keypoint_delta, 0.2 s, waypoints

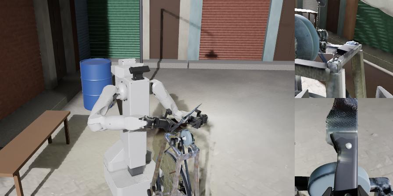R 193 762 1556, 90 27 35, 34 8 -94, 21. L 323 873 1809, -68 -13 -72, -71 -11 69, 59. Base. Head 0 41. Camera 1840, 0 34 94, 100 0 0

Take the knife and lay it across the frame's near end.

R495516517513481481498479521 L494499491493488514494491502 B500500500 E500500
